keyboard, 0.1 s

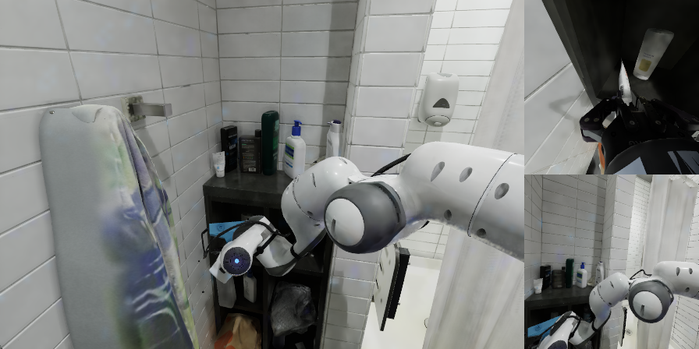R -104 638 811, -12 54 83, 99 0 14, 29. Camera 663, 0 38 92, 100 0 0

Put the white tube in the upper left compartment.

> x28
